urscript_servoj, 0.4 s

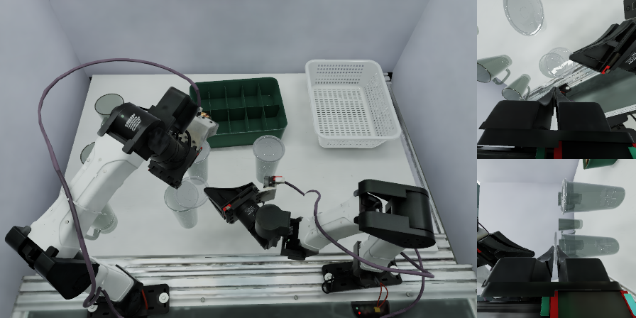R joints 73 92 29 62 41 90, 204 71 185, 85 53 -2, -1 -3 -100, 6. L joints -41 84 101 -89 -1 0, 193 141 264, 24 -19 -95, -65 -76 -1, 1. Camera -181 50 928, 53 -7 -84, -12 -99 1
servoj([1.2792, 1.6030, 0.5021, 1.0786, 0.7225, 1.5652]) # right
rq_move(237) # right
servoj([-0.7218, 1.4671, 1.7558, -1.5476, -0.0160, -0.0082]) # left
rq_move(252) # left

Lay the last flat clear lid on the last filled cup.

servoj([1.3026, 1.6505, 0.6138, 0.9933, 0.7684, 1.5418]) # right
rq_move(248) # right
servoj([-0.7218, 1.4671, 1.7558, -1.5459, -0.0160, -0.0082]) # left
rq_move(250) # left
